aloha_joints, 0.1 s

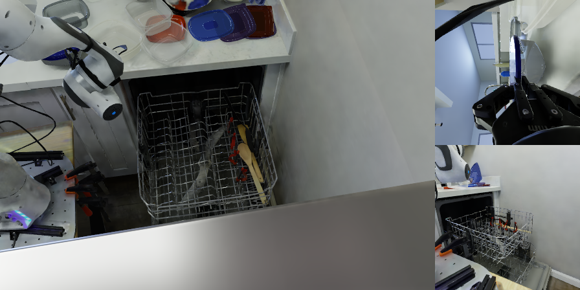R joints 4 4 26 -154 94 98 112, 206 415 80, -39 92 -6, 2 -6 -100, 10. Camera 481 -606 903, 14 54 -83, 97 -25 0
[0.069, 0.077, 0.454, -2.694, 1.649, 1.704, 1.948, 0.12]

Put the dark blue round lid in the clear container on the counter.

[0.072, 0.064, 0.456, -2.700, 1.655, 1.708, 1.953, 0.00]
